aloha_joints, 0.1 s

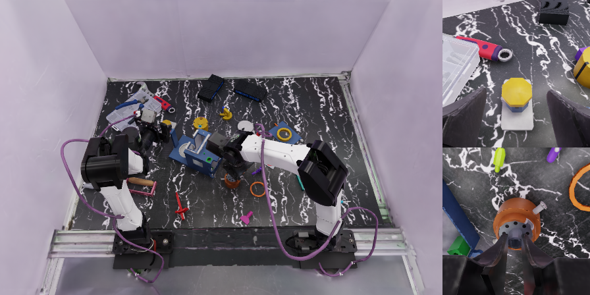R joints 55 110 82 -60 17 102, 229 -8 63, 26 -15 -95, -72 -68 -9, 15. L joints 6 109 31 71 26 4, 442 276 82, 93 -34 -12, -34 -94 -1, 66. Camera -178 29 962, 50 1 -87, -1 -100 -1
[0.099, 1.900, 0.537, 1.232, 0.447, 0.075, 0.76, 0.958, 1.928, 1.440, -1.051, 0.300, 1.786, 0.17]

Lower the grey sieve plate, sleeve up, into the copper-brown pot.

[0.099, 1.900, 0.537, 1.232, 0.447, 0.075, 0.77, 0.986, 2.016, 1.551, -1.161, 0.353, 1.815, 0.00]
